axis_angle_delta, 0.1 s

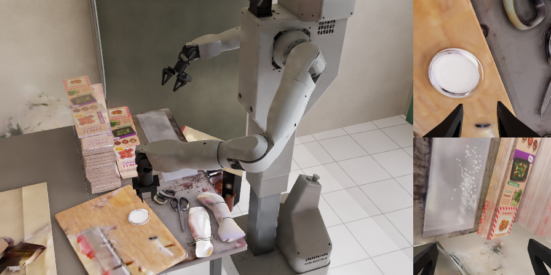R 343 -509 204, 61 19 -77, 73 23 64, 89. L 630 195 104, 0 0 -100, -99 13 0, 34. Base. Head 3 57. Camera 853 1542 1321, -27 -78 -56, -94 33 0

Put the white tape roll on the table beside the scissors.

right position: 0.0 0.0 0.0; rotation: -0.61 0.15 -0.78 0.1
left position: 0.2 0.4 -0.5; rotation: 0.37 -0.13 0.92 0.6; gripper: 3.6
